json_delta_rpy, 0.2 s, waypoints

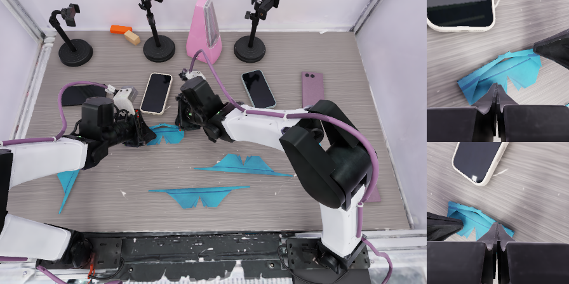R 362 83 35, 49 56 -67, 35 -83 -44, 0. L 324 161 22, 58 -48 -66, -23 -87 44, 0. Camera 15 -13 709, 38 -1 -92, 0 -100 1

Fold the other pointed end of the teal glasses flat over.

{"right": {"position": {"x": -17.5, "y": -18.5, "z": 47.6}, "rotation": {"roll": -1.3, "pitch": 1.2, "yaw": 0.0}}, "left": {"position": {"x": 15.8, "y": -5.3, "z": 24.8}, "rotation": {"roll": -1.2, "pitch": -4.6, "yaw": -0.9}}}
